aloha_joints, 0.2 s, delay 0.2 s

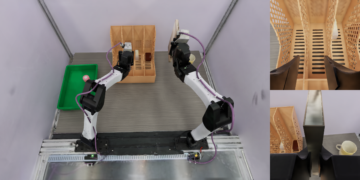R joints 19 91 79 10 25 2, 500 -204 353, 99 -10 -3, -10 -100 -2, 10. L joints -28 120 91 8 -28 -7, 559 91 174, 95 2 -32, 0 -100 -5, 47. Camera -168 37 972, 50 0 -86, -2 -100 -1
[-0.492, 2.092, 1.588, 0.142, -0.483, -0.121, 0.53, 0.337, 1.592, 1.387, 0.169, 0.436, 0.031, 0.11]

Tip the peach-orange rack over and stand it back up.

[-0.539, 2.243, 1.721, 0.205, -0.530, -0.145, 0.52, 0.193, 1.504, 1.221, 0.205, 0.248, 0.006, 0.00]
